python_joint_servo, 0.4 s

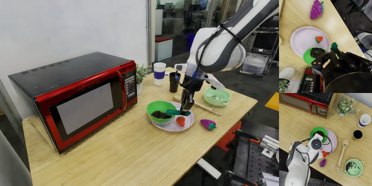R joints 5 -4 -1 -154 26 154 -47, 429 49 135, 7 20 -98, -45 88 14, 19. Camera 280 590 561, 49 -69 -52, -82 -57 -2
arm.servo_j([0.095, -0.061, -0.021, -2.682, 0.453, 2.693, -0.824])
arm.gripper.move(0.019)

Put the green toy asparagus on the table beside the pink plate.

arm.servo_j([0.168, -0.016, 0.050, -2.682, 0.473, 2.750, -0.755])
arm.gripper.move(0.000)
